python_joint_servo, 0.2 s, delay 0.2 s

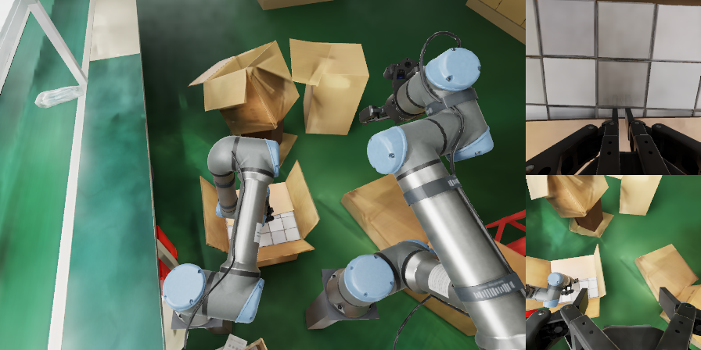R joints -72 -54 -111 -78 81 15, 375 -312 1162, 47 -1 -88, 0 -100 1, 88. L joints -101 -164 -108 2 90 156, 462 26 365, 1 1 -100, -20 98 0, 11. Camera -176 49 1725, 56 -3 -83, -5 -100 0
right.servo_j([-1.256, -0.951, -1.940, -1.354, 1.420, 0.256])
right.gripper.move(0.088)
left.servo_j([-1.768, -2.868, -1.881, 0.043, 1.571, 2.728])
left.gripper.move(0.011)

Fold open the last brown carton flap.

left.servo_j([-1.769, -2.884, -1.869, 0.049, 1.576, 2.726])
left.gripper.move(0.010)
